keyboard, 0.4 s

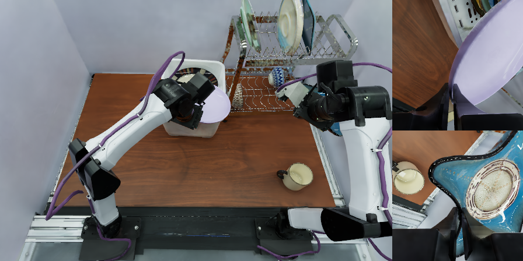R 374 537 370, 17 85 50, 55 -50 66, 6. L 13 622 421, 2 89 46, 36 -44 83, 5. Camera 875, 2 85 52, 100 -2 0

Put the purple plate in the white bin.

R> x6 L> a12 f11 w100 i2 q5 l5 x5
